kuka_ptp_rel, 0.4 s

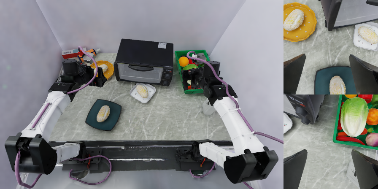R joints 6 64 61 -31 0 -11, 335 -275 247, 82 9 -56, 22 -96 16, 88. L joints -5 71 58 -17 19 4, 368 224 227, 79 -39 -48, -38 -92 11, 88. Camera -120 11 855, 51 -3 -86, -2 -100 2

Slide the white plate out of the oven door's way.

R: PTP_REL {A1 9.96, A2 4.65, A3 -0.01, A4 0.20, A5 3.12, A6 -0.79}
R: GRIP(67.9)
